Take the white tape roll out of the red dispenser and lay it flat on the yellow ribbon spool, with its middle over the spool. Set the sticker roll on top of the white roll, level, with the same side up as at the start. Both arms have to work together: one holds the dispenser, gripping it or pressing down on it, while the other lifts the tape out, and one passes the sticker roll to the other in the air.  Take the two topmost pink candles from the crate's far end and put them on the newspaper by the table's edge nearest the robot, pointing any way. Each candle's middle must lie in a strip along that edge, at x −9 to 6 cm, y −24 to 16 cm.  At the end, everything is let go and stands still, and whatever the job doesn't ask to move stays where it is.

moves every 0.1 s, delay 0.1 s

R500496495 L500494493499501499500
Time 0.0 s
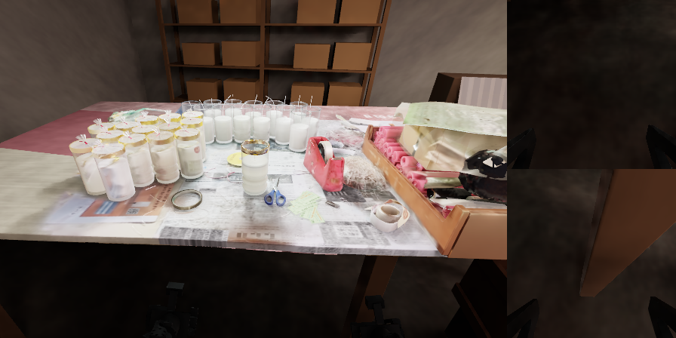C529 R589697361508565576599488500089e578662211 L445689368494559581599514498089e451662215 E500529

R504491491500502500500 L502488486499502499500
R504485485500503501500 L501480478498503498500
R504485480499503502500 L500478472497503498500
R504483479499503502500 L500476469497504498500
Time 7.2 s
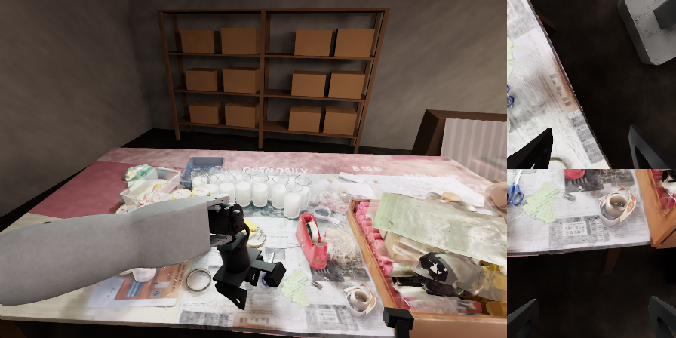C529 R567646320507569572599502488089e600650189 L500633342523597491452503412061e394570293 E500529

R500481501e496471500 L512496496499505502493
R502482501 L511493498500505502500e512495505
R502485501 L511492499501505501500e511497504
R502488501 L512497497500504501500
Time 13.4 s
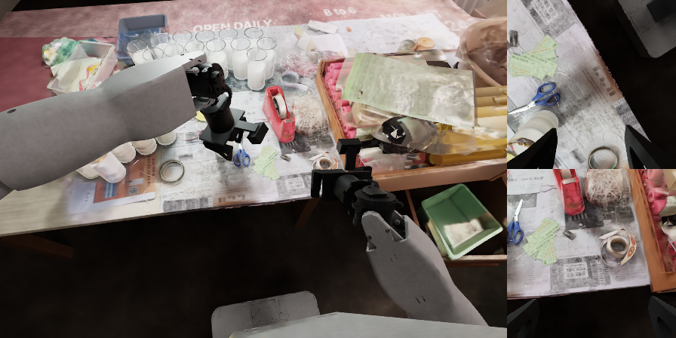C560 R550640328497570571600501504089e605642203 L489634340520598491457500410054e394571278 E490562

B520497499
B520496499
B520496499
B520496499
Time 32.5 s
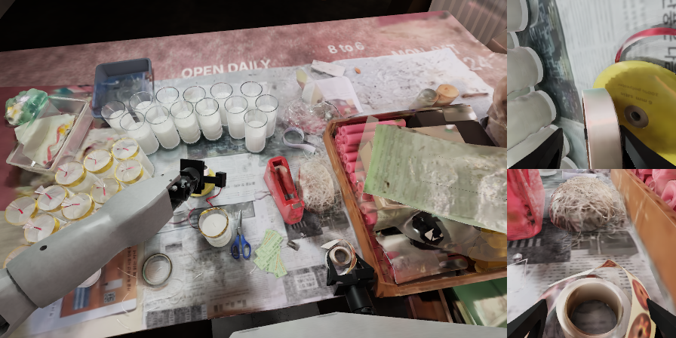C562 R563700283490532594599500510069e636619174 L454690349507577564491564424052e386614234 E490562

R499500501499500501467 L501500498500500500531
R500499500499500500477 L501500499500500500518
R501498499499500500477 L501500499499500500505
R500497500500500500476
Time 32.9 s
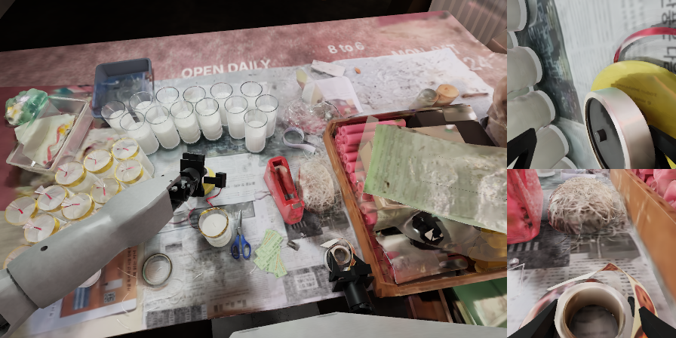C562 R563700285491532594600501510054e636620175 L454690349507577564491564424088e386615234 E490562

R500483500 L501500497
R500468500 L500502495
R500465499 L499503493e500502492
R500467501500498499490 L498504491e499502490
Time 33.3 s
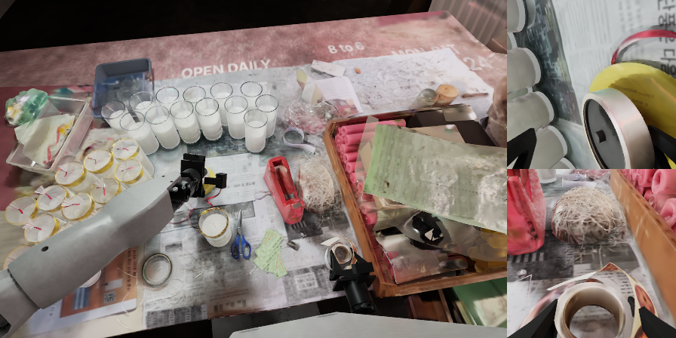C562 R562693285491532594600501509054e637618174 L454691348507577563491564424088e386615233 E490562

R497465503500498498490 L499505489
R496460504500498498490 L499505488
R496470503 L498502491
R492475507501496497490e504494501 L496500489
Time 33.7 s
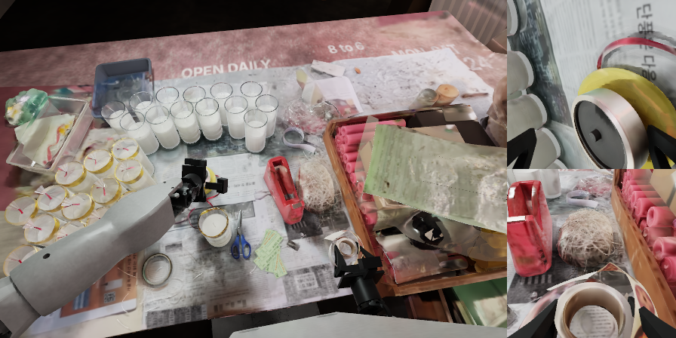C562 R561680286490532594599499511054e642613175 L455693345507577563491564423088e386616230 E490562

R487475512502494494490e502499504 L495498485500500499500
R486473513502494494490 L496497485
R484476514502494495490 L496485487498500498500
R484481517502493494490 L497469492497499496500
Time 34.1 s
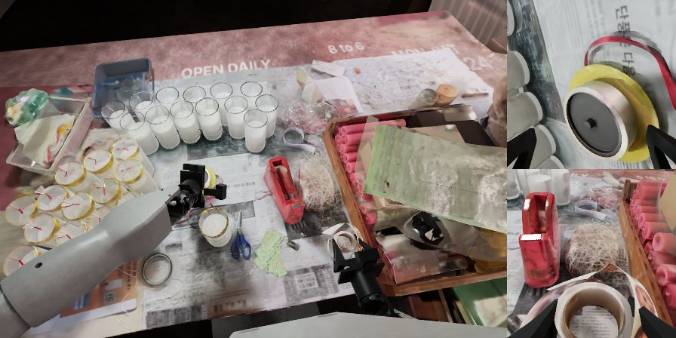C562 R557672289486533593598492517054e644613176 L455693340509577563491564424088e384615227 E490562

R484483517503493495490 L497462496498499495500
R484483517503494495490e496508510 L495459501499499495500
R484486515503494495490e494509508 L497461499498499494500
R483486515502494495490 L498460499497499494500
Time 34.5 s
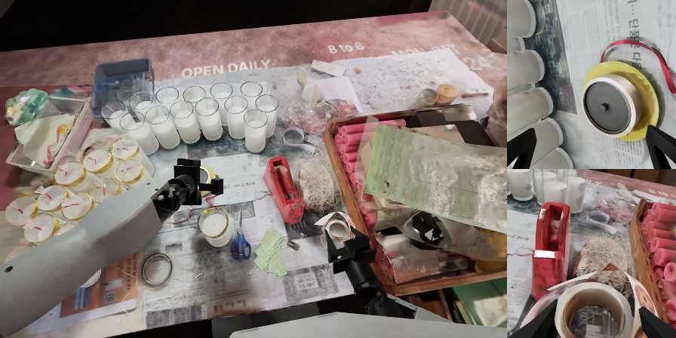C562 R551668295480532593595483526054e644616182 L455680338514578561497562422088e379610225 E490562

R488489512502496497490 L498469500498500496500
R486488513502495496490 L504470499498499494496e496494496
R483489515502494495490 L510468496496499490500e497496495
R480488516502493495490 L514466493495499488500
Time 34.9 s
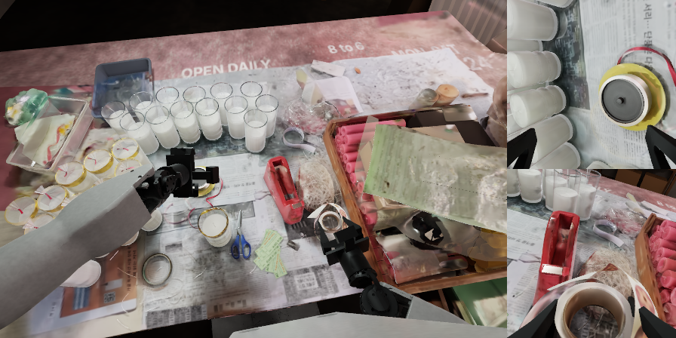C562 R546665300476532592591476533054e643619186 L456666339519578560504560420087e376606224 E490562

R478484522504493494490 L521474488494500487491
R475485524504492492490e489517523 L526479487493499485491
R482489517503494495490e491512515 L519490489495499490495
R482490518503495496490 L521492490495499490491
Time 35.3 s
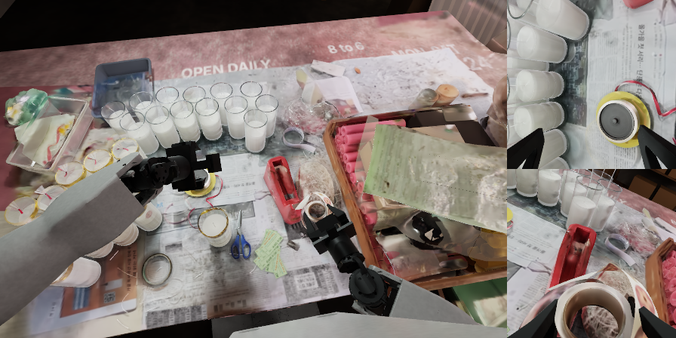C562 R537661307469531590585467541054e640624194 L463656336533577554515552416076e376606223 E490562

R476492520503493494490 L529491489494499487491
R470494523502491492490 L538490486493500483485
R471486530504492492490 L540490485494500483491
R471486530505492492490 L538491485493499483486
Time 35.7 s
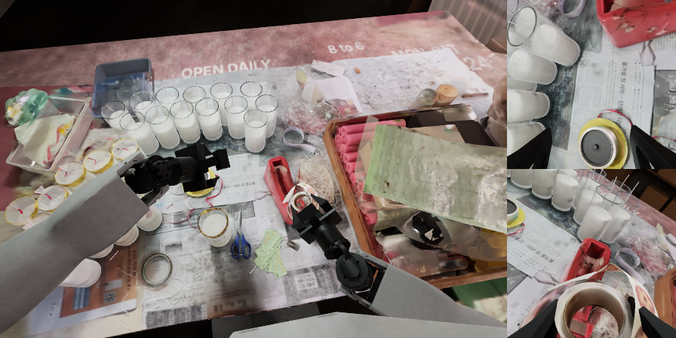C562 R528660313462533586577459549054e636630203 L474653332546574549525542413060e379610223 E490562

R469489527504492493490 L539491485493499483491
R471490527503492493490 L539490486493499483486
R474490527504493493490 L537491486493499484491
R483490519503495496490 L524494490496500490495e515516494
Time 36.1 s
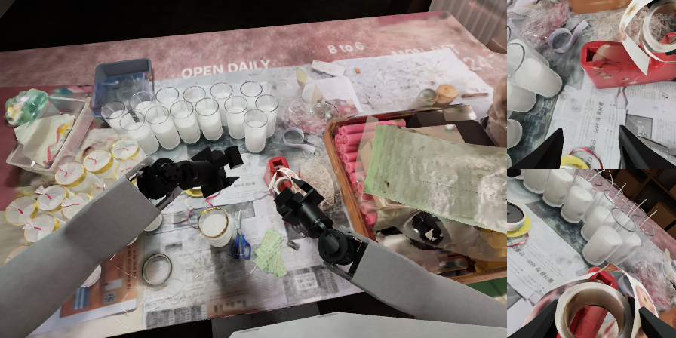C562 R517658323456534583565449556054e631635216 L488649327561566543535527410042e384617221 E490562

R491493510502498498490 L520495492497500492491e514514494
R496496505 L519496493496499492491
R497499501500499499490 L521496492496500491494
R497498501 L519495494497500492500
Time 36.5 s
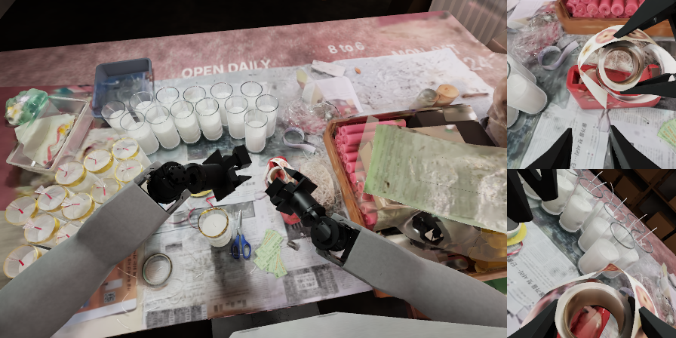C562 R513655327454533583562445556054e629637223 L496648324568561541538518409030e389623219 E490562

R499498501 L513498498498500495500
R499498502 L510500501
L509500501
L508501502499500499500
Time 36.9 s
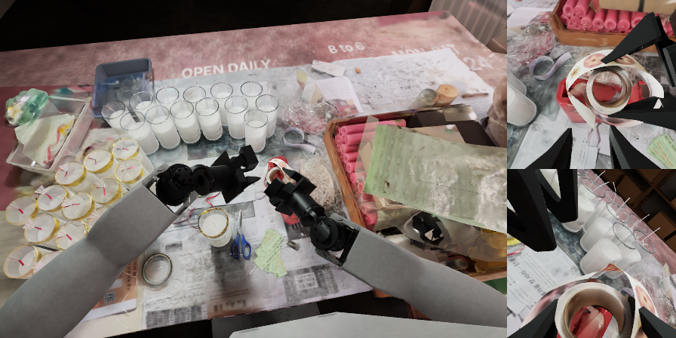C562 R513656327454534582562445557054e629637223 L501647324571557540539514409030e392626219 E490562

L508501501
L508501502500500498500
L505500501
L503500501
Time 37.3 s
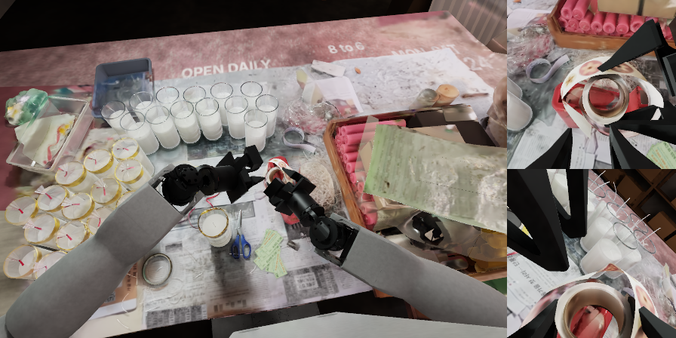C562 R512656327454534582561445557054e629637223 L503648324572557540540513409030e394628220 E490562

hold
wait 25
L506502505
L513505511
L519508514
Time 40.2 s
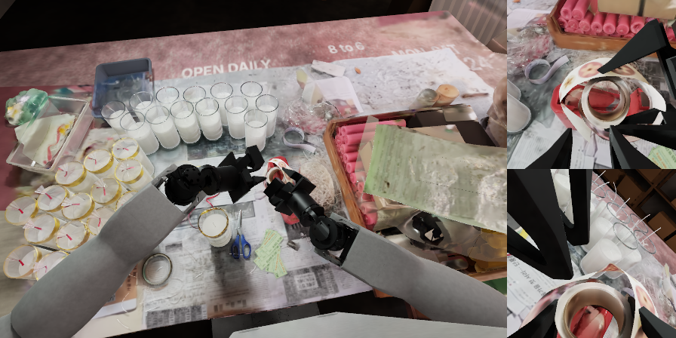C562 R512656327454534582561445557054e629637223 L505650325573556539540512409030e396629221 E490562

L520507516
L517507514
L514507512
L508502507500500501470
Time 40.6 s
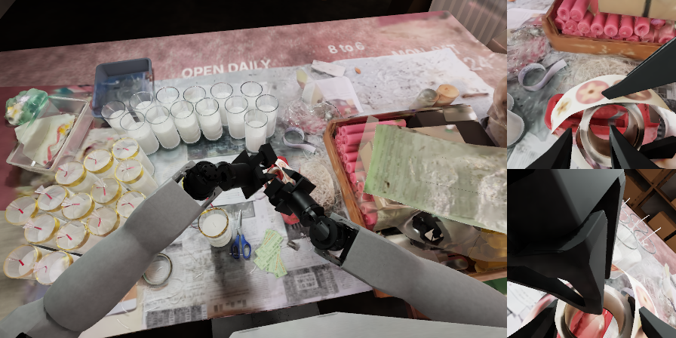C562 R512656327454534582561445557054e629637223 L512655329573556539539512409030e402633225 E490562

L503499505500500501470
L499497503500500500483
L499497502500500500493
L499497501500500500493
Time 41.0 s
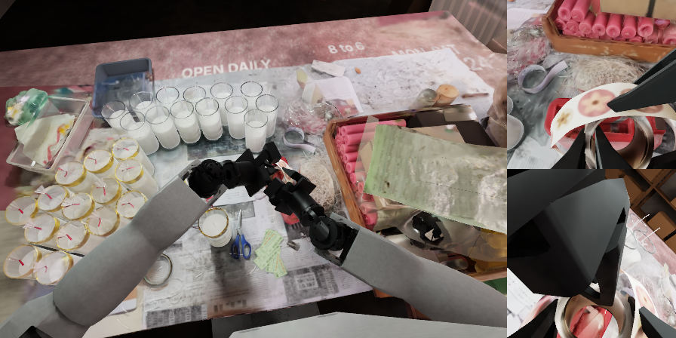C562 R513656327454534582561445557054e629637223 L514655331573557539540512409007e404634227 E490562

L499497501500500500493
R500499499500499500522 L499498501
R500499499500499500522
R501499499500500499519
R501497501
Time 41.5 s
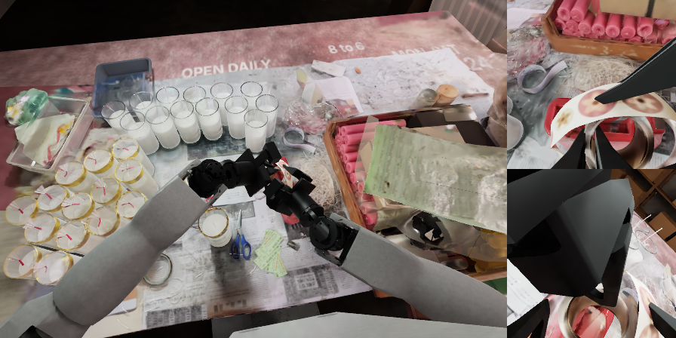C562 R512656327453534582561445557073e629637223 L514655331573557539539512409007e404634227 E490562

R500498501
R501498501
R501498500
R502498498
R502497496
R508493486 L500498500
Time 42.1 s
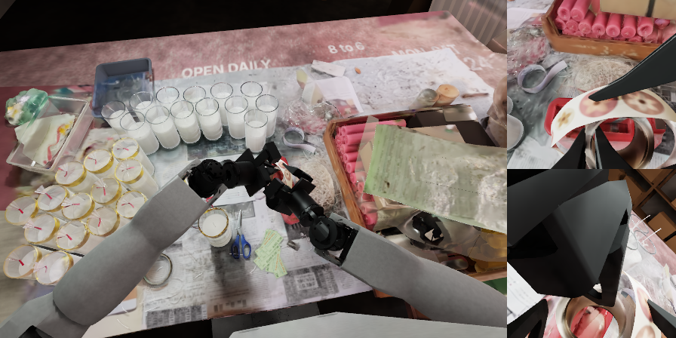C562 R512656327454534582561445557075e629636223 L514656331573557539540512409007e404634227 E490562

R514489477
R520489471498499499500 L492500503499500502493
R524489472497499499500 L484501505498501504493
R528485487495497497500 L473502510497501506493
